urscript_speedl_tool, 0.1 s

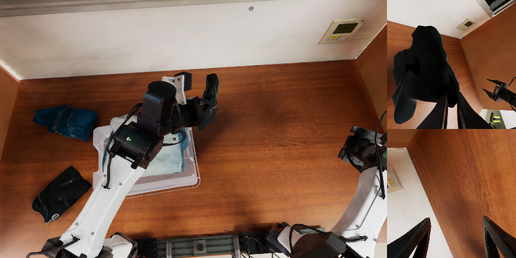R 473 699 249, 20 80 57, -28 61 -75, 59. L 30 567 304, 70 46 55, 66 -72 -23, 12. Camera 955, -1 92 38, 100 1 0

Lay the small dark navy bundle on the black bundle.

speedl(in_tool([0.000, 0.000, 0.000, 0.00, 0.00, 0.00]), a=5) # right
rq_move(97) # right
speedl(in_tool([0.077, -0.020, -0.124, 0.14, 0.30, -0.18]), a=5) # left
rq_move(255) # left
